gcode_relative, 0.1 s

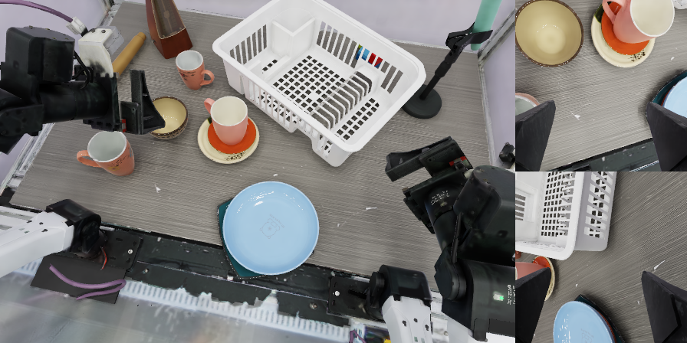R 187 -282 209, 87 -2 -49, -34 -74 -58, 89. L 212 210 208, 67 -32 -67, -16 -94 29, 89. Camera -98 -68 715, 43 8 -90, 19 -98 1

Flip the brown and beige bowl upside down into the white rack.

T2 G91 G1 X7.7 Y6.0 Z-6.3 A1.9 B1.2 C0.5 S49.0
